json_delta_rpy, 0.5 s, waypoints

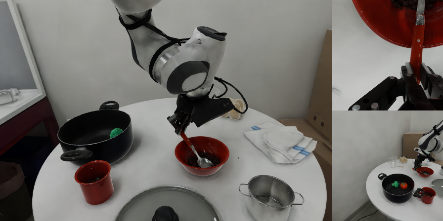R 686 -85 83, 16 34 -93, -91 41 -1, 16. Camera 148 -364 453, 77 47 -44, 49 -87 -7

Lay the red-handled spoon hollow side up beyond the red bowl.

{"arm": {"position": {"x": 8.5, "y": 17.2, "z": 35.7}, "rotation": {"roll": -9.9, "pitch": 2.5, "yaw": 10.4}, "grip": 0.00}}
